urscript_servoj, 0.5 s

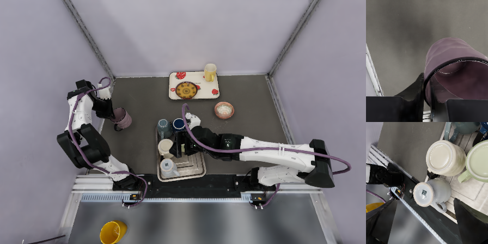R joints 72 74 58 -19 11 51, 123 60 204, 41 70 -58, 41 -71 -58, 85. L joints 25 94 82 -59 16 23, 319 423 149, 37 -11 -92, -3 -99 11, 8. Camera -108 18 852, 48 3 -88, 0 -100 -4
servoj([1.2513, 1.2975, 1.0090, -0.3334, 0.1888, 0.8923]) # right
rq_move(0) # right
servoj([0.4394, 1.6444, 1.4249, -1.0345, 0.2800, 0.4060]) # left
rq_move(232) # left

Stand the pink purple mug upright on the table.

servoj([1.3064, 1.5846, 1.3444, -0.7267, 0.1300, 0.6549]) # right
servoj([0.4946, 1.6893, 1.3023, -0.8148, 0.1783, 0.4677]) # left
rq_move(255) # left
